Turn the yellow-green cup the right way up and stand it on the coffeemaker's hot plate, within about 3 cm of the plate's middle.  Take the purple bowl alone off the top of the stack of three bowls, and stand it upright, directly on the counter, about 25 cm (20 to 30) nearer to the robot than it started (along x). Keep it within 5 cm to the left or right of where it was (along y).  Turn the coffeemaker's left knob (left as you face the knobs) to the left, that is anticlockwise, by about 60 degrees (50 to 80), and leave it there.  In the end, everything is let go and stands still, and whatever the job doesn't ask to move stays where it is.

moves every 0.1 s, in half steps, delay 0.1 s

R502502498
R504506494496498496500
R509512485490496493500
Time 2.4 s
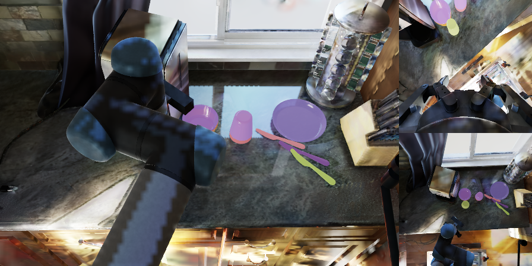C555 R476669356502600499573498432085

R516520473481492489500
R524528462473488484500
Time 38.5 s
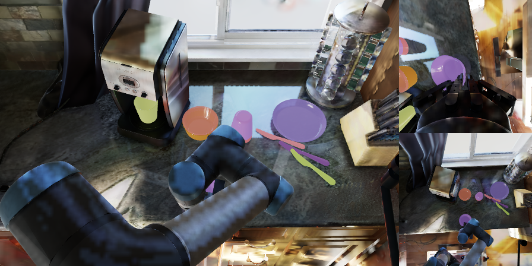C555 R495735358505597525479525406025

R500454500500500500540
R500450502500500500540
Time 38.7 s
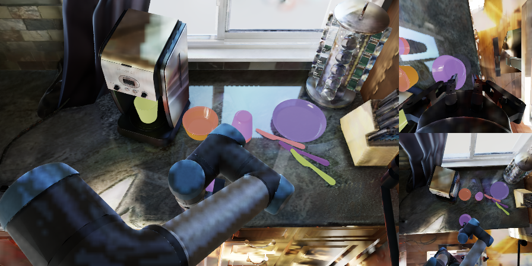C555 R495732358505597524479525406043

R500448502500500498540
R500448502500500498538
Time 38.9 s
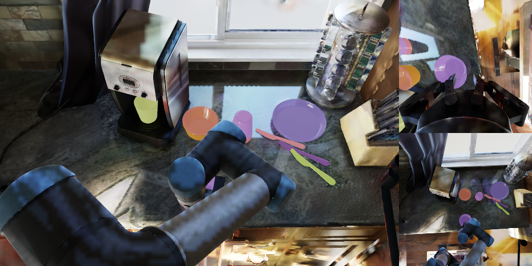C555 R495730358505597524479525406058

R500446500500500498527
R500456500500498500513
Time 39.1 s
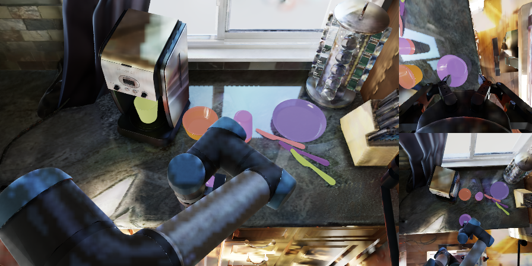C555 R495727358505597524479525406081

R500468500
R500480500
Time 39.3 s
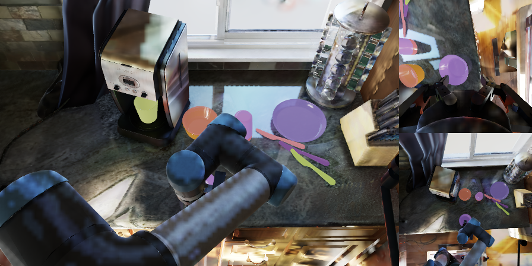C555 R495724358505597524479525405085

R500488500
R502492500
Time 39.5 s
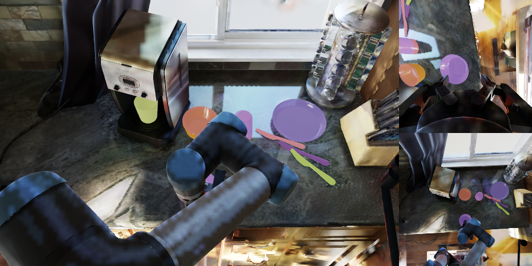C555 R495723358505597524479525405085

R502494500
hold
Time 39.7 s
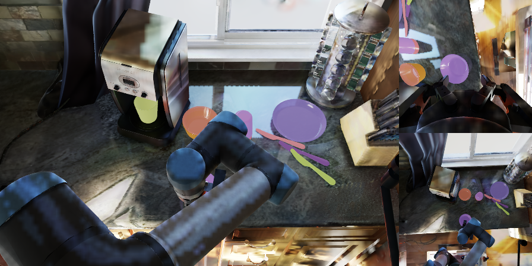C555 R495723358505597524479525405085

hold
hold
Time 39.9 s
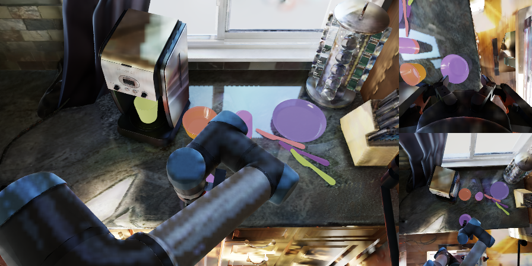C555 R495723358505597524480525405085

hold
hold
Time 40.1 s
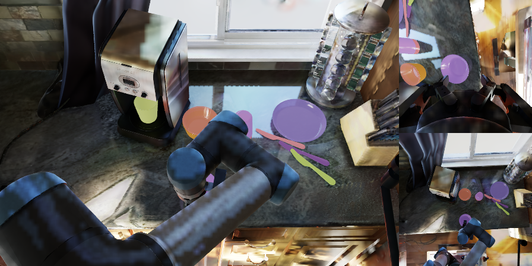C555 R495722358505597525480525405085

hold
hold
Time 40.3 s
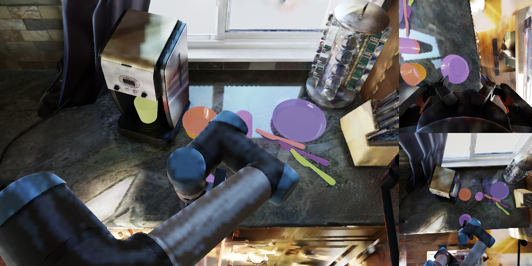C555 R495722358505597525480525405085

hold
hold
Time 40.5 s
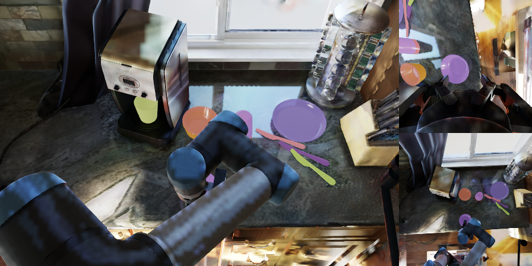C555 R495722358505597525480525405085

hold
hold
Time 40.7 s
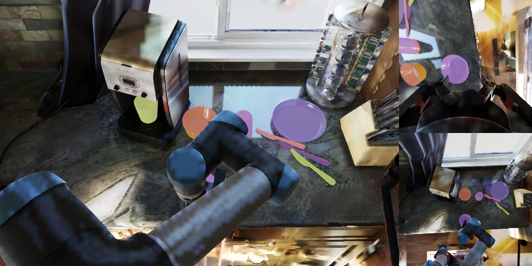C555 R495722358505597525480525405085

hold
hold
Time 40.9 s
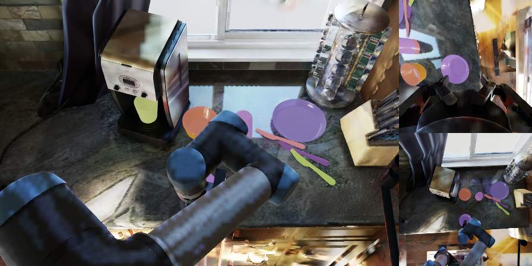C555 R495723358505597525480525405085

hold
hold
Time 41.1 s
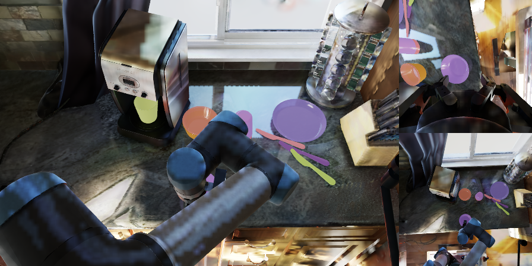C555 R495723358505597525480525405085

done
